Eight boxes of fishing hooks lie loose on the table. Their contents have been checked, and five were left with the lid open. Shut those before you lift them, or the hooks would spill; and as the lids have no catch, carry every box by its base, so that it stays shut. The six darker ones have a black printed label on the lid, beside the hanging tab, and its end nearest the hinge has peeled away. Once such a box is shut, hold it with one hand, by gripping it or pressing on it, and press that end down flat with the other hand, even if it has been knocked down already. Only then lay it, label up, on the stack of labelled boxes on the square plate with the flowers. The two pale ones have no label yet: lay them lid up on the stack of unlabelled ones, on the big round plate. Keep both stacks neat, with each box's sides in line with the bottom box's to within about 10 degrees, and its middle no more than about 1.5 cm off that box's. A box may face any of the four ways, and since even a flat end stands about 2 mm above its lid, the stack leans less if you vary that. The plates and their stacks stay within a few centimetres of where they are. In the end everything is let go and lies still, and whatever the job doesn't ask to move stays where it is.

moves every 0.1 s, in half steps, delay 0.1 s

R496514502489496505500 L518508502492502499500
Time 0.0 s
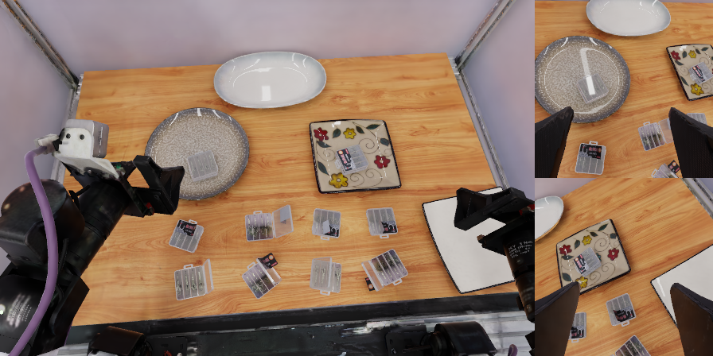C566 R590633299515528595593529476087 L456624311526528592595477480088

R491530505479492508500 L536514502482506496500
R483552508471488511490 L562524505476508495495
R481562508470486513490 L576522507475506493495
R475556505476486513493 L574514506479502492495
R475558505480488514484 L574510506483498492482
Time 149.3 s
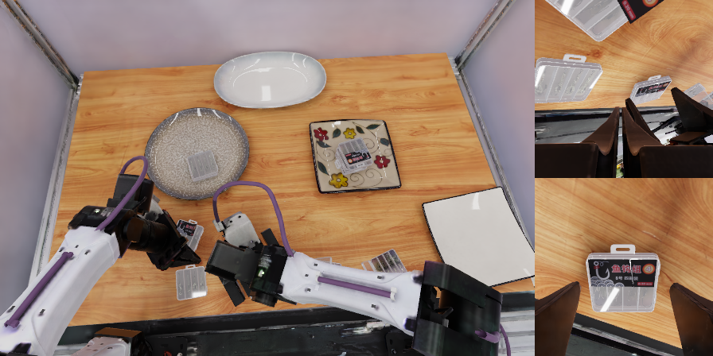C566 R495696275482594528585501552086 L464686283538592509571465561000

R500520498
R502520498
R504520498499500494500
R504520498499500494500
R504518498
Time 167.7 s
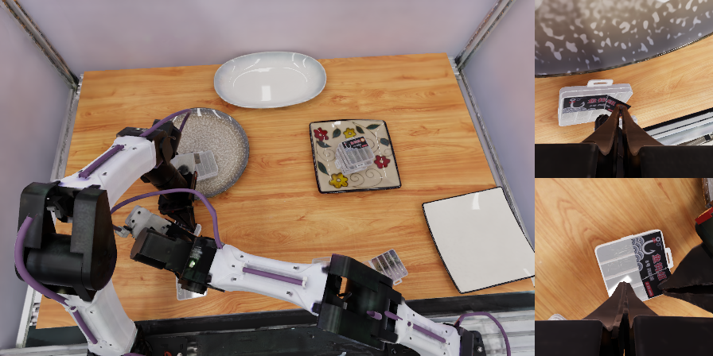C566 R452696295456576548553478582000 L458696304528594482596472503000

R511522495495500493500 L505526494
R513522495495500493500 L503526494
R511520495495500493500 L502526496
R511522495495500493500 L502522496
R511522495495500493500 L503522494
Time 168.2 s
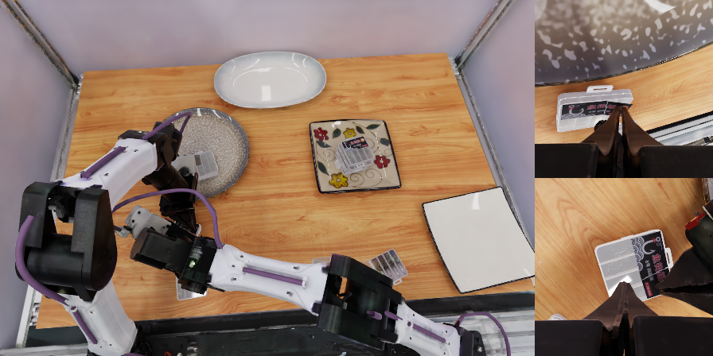C566 R452696295456576548553478582000 L458697304528595483596472503000

R513520495495500493500 L503520492
R513522495495500493500 L503520492
R511520495495500493500 L503520490
R511520495495500493500 L503518490
R511522495495500493500 L501516492
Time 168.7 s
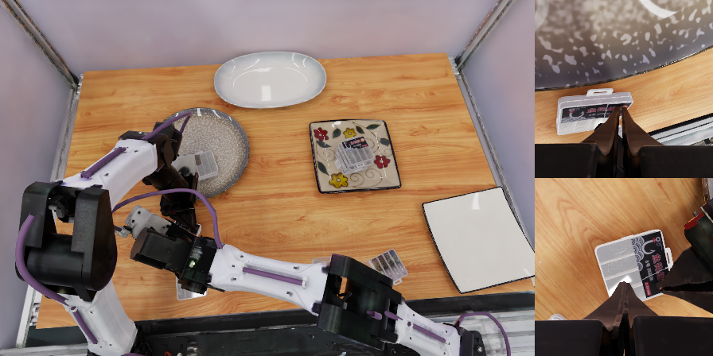C566 R452696295456576548553478582000 L459698304529594484596471503000

R511520495495500493500 L498516496
R511522495495500493500 L496516498
R513522495495500493500 L496514498
R513522495495500493500 L496514498
R511522495495500493500 L496500504504500502500
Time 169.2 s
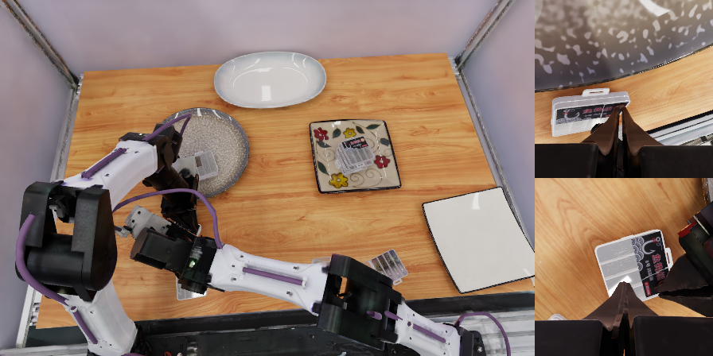C566 R452696295456576548553478582000 L459698303530594483595470504000

R511522495495500493500 L497488510508500503500
R509512495496500496500 L490460515510500503500
R506502497 L484434518510500503500
R504474498498500500500 L457424525510500503500
R502448498498500502500 L432416532512502503500
R500442498 L429426526510502503500
R500414500498498504505 L414438512508502503500
R494386503497496508505 L409446500504506504500
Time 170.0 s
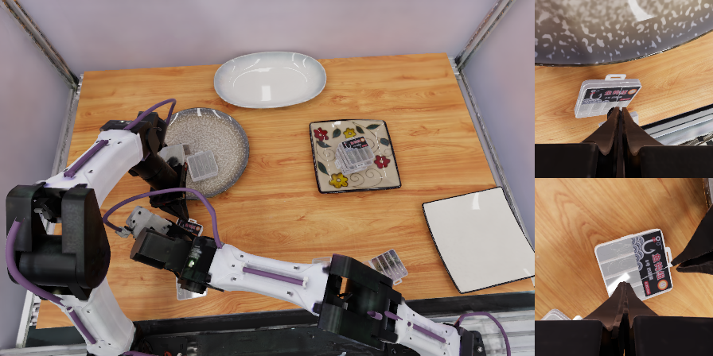C566 R454696295459578548552477582000 L453692308531594486595469506000

R485382506498496514505 L424454497504508504500
R476386513492488519540 L418456499506508505500
R480402520486480520540 L416462494506508505500
R479414528481472524540 L413466490504510504500
R477420540479470528540 L408466491504508504500
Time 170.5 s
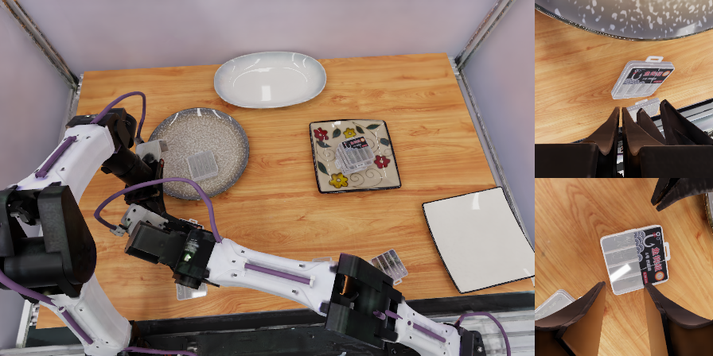C566 R454691294459582540547481586040 L441689308532594487595469506000

R474428535481470528540 L416470492504508504500
R469430527482470530530 L425474489504510504500
R464434516486472531509 L433478486502510504500
R463444510491476527500 L437480485500508504500
R465446510495482526500 L441482489500508504500
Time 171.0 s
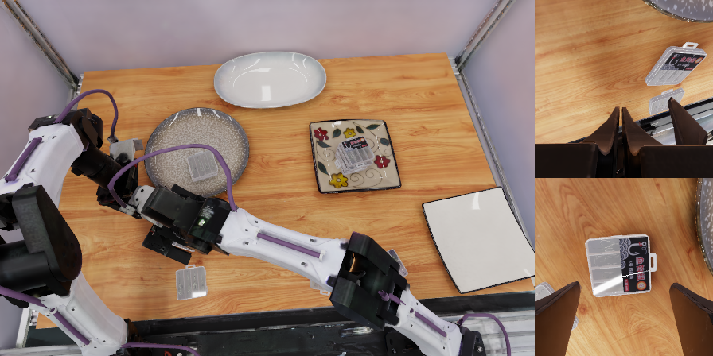C566 R455690299451584523536496593086 L428687307532594489595469505000

R464448512499488524500 L445484490498508504500
R466446514501492522500 L449486488498508504500
R468442516503496523500 L453486489498506504500
R472440517503496523500 L463484488498506504500
R472440519503498523500 L465482490498506504500
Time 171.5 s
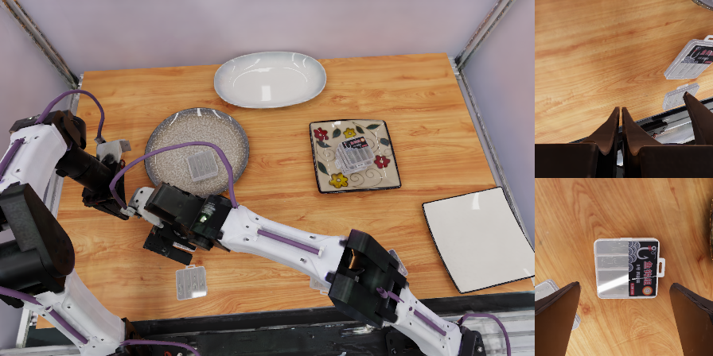C566 R454691298448584517531499595086 L421686307532594489595469504000

R472440519504498521500 L467484490498506504500
R478442518504498519500 L469484490498504504500
R480446514504500515500 L467484490498504504500
R483454506505500513500 L467484490496504504500
R490462503503500508500 L469484492496504504500
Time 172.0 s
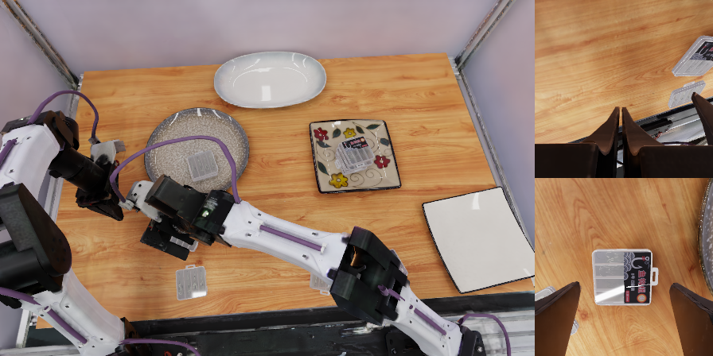C566 R452689301443581517531501595086 L419686306531594489595469504000

R494470499503500506500 L469484492496504504500
R498474498 L475484491498504504500
R498476498 L479484490
R500482498 L481484490
R500494498 L481484490
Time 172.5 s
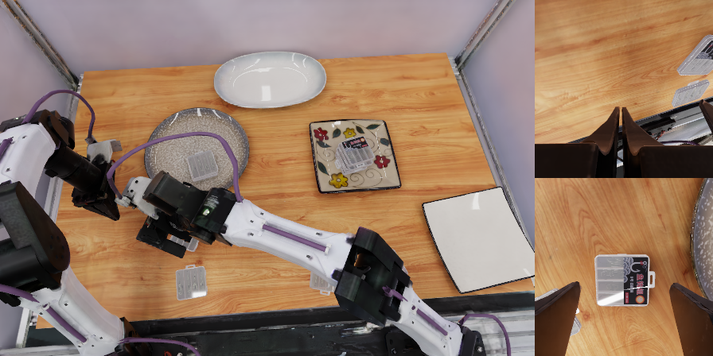C566 R450683301440578519531501595086 L417686306531594489595469504000

R502508496 L483484490
R504518496 L485484492
R504518496 L488486497
R504518496 L494490497
R504516496 L500494498
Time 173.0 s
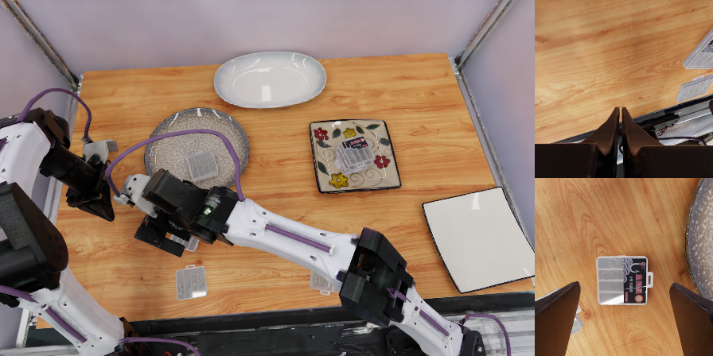C566 R450682301439577519531501595086 L414685305530595488595470502000

R504516498 L502498500
R506516499
R506516499
R504516498
R502510500
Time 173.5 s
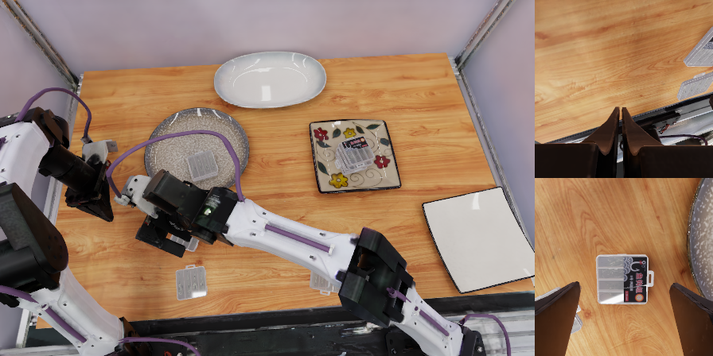C566 R451683301440578519531501595086 L414684305530595487595470502000

R500506500
R500504500
R500504500
R500504500
R500504500
R500504500
R500504500
R500504500
R500504500
R500504502
R500504500
R500516500
R500530500
R502540500
R504548500
R502544502
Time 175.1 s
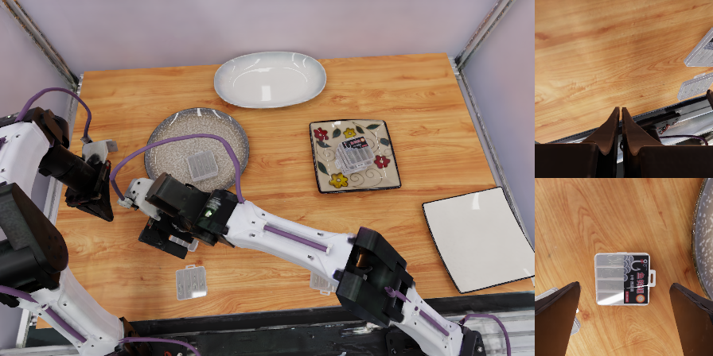C566 R451687301441579518531501595086 L414684305530595487595470502000

R500538504
R496534504
R496532502502498502500
R496526502
R496526502
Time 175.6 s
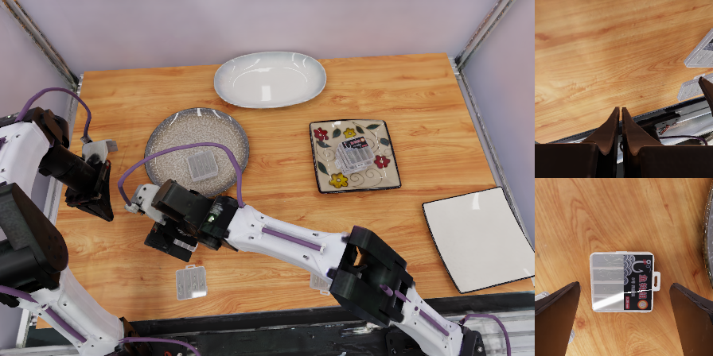C566 R452693300441578518531501595086 L414684305530595487596470502000

R498526502
R498526500
R500530500
R500530500
R500530500
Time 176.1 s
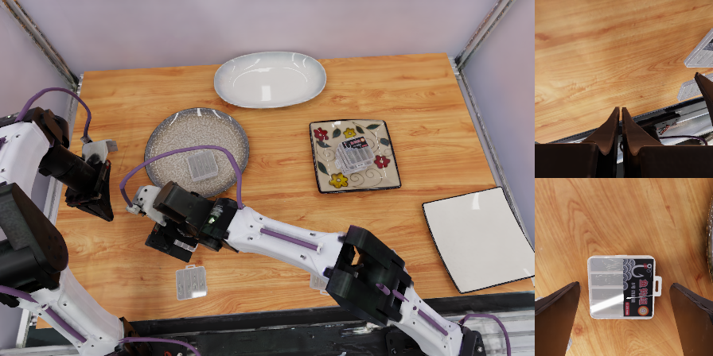C566 R451695301440578519531501595086 L414684305530595487596470502000

R502528498
R500522500
R500518500
R500514500
R500512500
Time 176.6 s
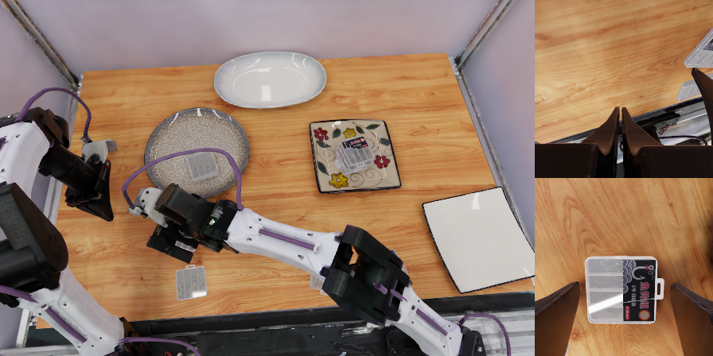C566 R452697301440578518531501595086 L414684305530595487596470502000

R500512500
R502512500
R502510498
R502508498
hold
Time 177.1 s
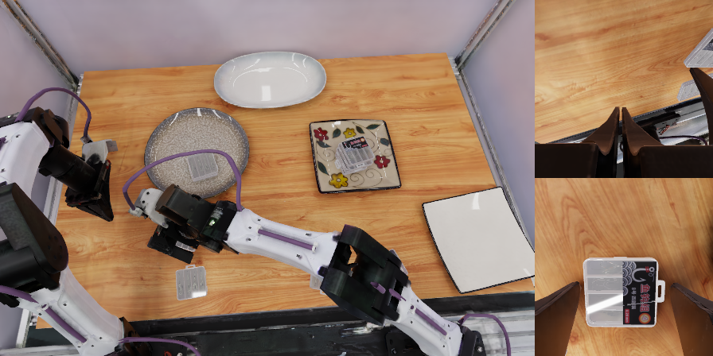C566 R451698301440578518530501595086 L414684305530595487596470502000

hold
R502502500498500500471
R502504500498500500471
R502504498498500500478
R502504498498500500486
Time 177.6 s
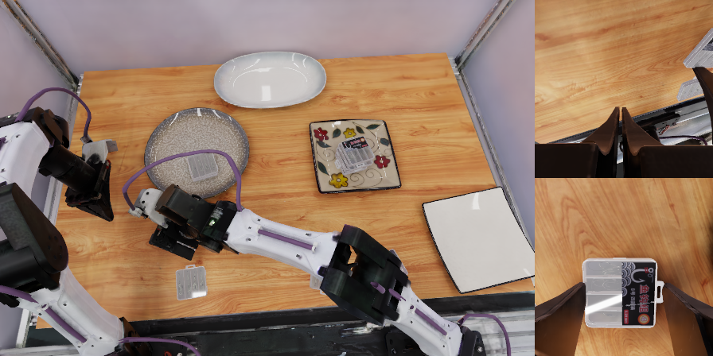C566 R451698301440578519530500595072 L414684305530595488595470502000

R500494500500500500486
R498486500500500502486
R498456502502500504490
R496426504503502506490
R513404512501508506490 L515494496500504496500
R530384522501514506490 L531490492503508494500
R535374524503516508490 L535490490503508492500
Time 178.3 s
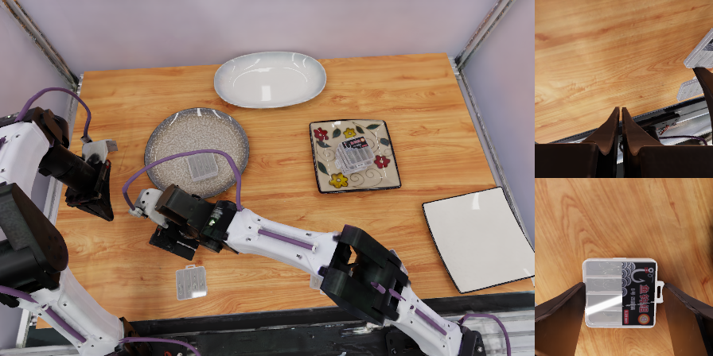C566 R452698301441579518530500595072 L414684305530595488595470502000

R550366538505522511490 L556488482503510490500
R565372546505526513490 L571488480503512490500
R579388549505528509490 L583488475503514488500
R566410542503524508490 L569490482503510490500
R566418542503524508490 L570490484503508490500
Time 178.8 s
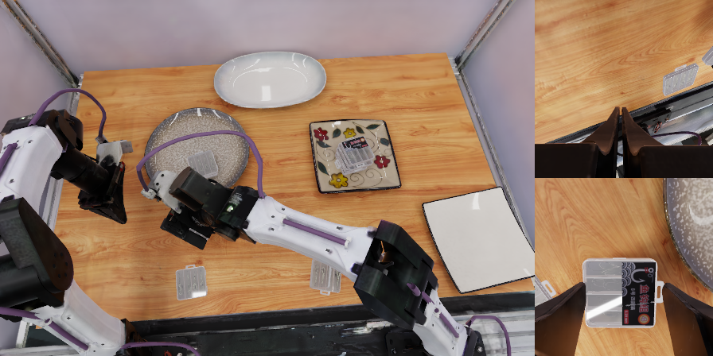C566 R462686306443579523538500592072 L425680302533594489594466494000

R568422540503524508490 L575490482503506490500
R580420541503526508490 L587490478501508490500
R562416539507524511490 L576492483501506492500
R565412544507526511490 L576490485503506490500
R567416544507526511490 L576494483501504490500
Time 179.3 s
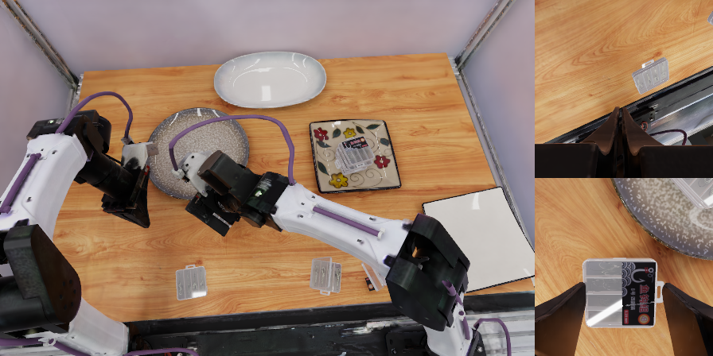C566 R475683312447580529549501587072 L439676299536593490592462486000

R580424543505526509490 L587494478501504490500
R568430540507524509490 L575496482501504492500
R570430540507524509490 L576494483503504490500
R572430538507524509490 L576494485503504490500
R582432542505526509490 L589494482503504490500
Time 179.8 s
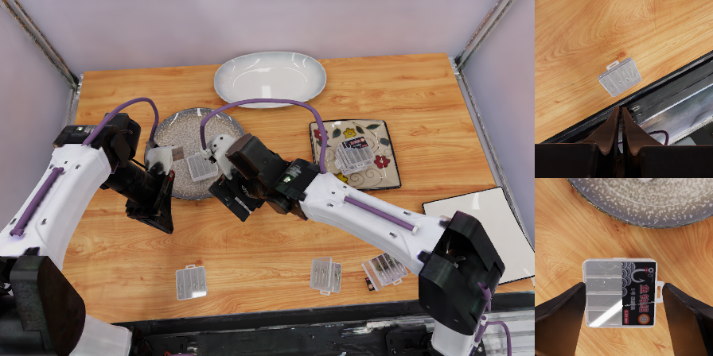C566 R488679318451580535558500581072 L453673295540591491589459481000

R568432538507524509490 L576498485501504492500
R570434540507524509490 L576498487501504490500
R572438537507524507490 L576500487501502490500
R584442538505524507490 L588500484503504490500
R573444535505522507490 L576500487503504492500
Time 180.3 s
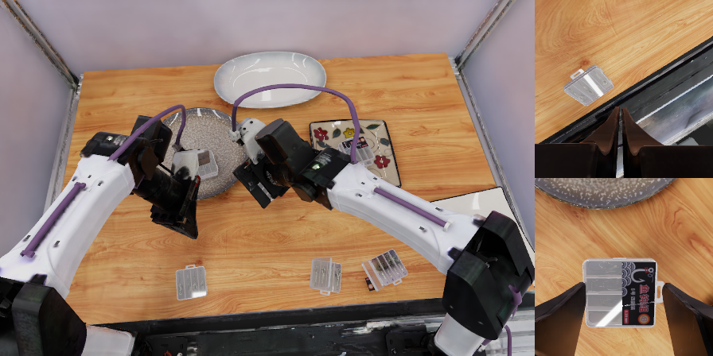C566 R500676325455580541567500574072 L467670292543590492586456475000

R575442535505522507490 L578498489503504490500
R575444533505522507490 L578500491503502490500
R583448532505522507490 L590500488505504491500
R571450526505520507490 L578502489505504493500
R569448526505518507490 L580502489505502493500
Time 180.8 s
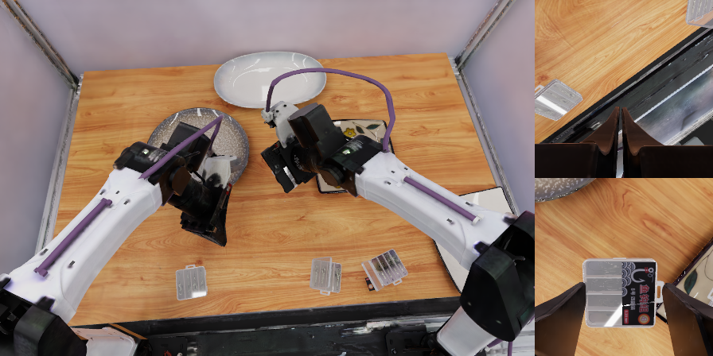C566 R515674333461580546576500565072 L482668288546588492583454468000

R564450525506518505490 L579504493505502491500
R571452528506518505490 L591504492507504491500
R560454521506516505490 L579506495507504493500
R558456519506514505490 L581508497507502493500
R554454516506514505490 L584508504509500493500
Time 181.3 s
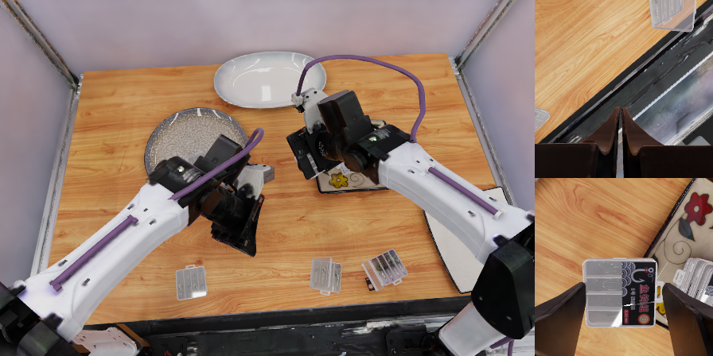C566 R527673339467580550583500556072 L496667283550586492578451462000

R560454519507514505490 L599510501509502491500
R551456516507512505490 L582514507509502493500
R551456516507510505490 L585518514511502495500
R548456518507510505490 L588522520513500495500
R546456517507510505490 L592522519515502496500
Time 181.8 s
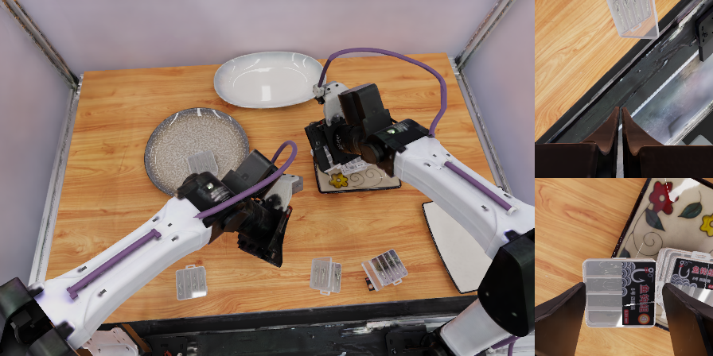C566 R536673343471580552587500548072 L509667278554584491574448458000

R556460521507512505490 L601526512515504494500
R558462521507512505490 L603528514515502494500
R543462515507508505490 L582526522515498496500
R541464515508508503490 L582530522515498494500
R538466516508508503490 L582532522515498494500
